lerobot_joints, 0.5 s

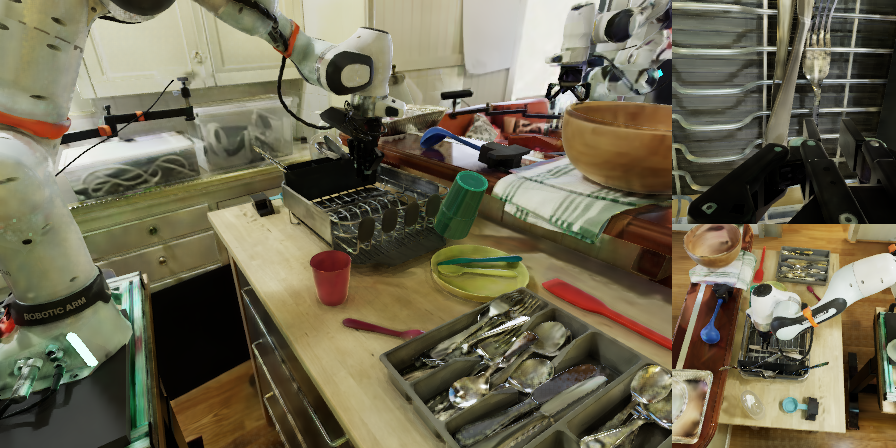R joints 8 28 -1 -95 12 124 -3, 672 117 129, -1 17 -99, -5 98 17, 19. Camera 187 -644 428, 41 80 -44, 87 -48 -5
{"j1.pos": 7.7, "j2.pos": 28.4, "j3.pos": -1.0, "j4.pos": -94.9, "j5.pos": 11.7, "j6.pos": 124.5, "j7.pos": -2.5, "grip.pos": 23}

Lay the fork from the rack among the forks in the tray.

{"j1.pos": 8.1, "j2.pos": 29.3, "j3.pos": -1.4, "j4.pos": -92.9, "j5.pos": 10.0, "j6.pos": 123.5, "j7.pos": -0.2, "grip.pos": 23}
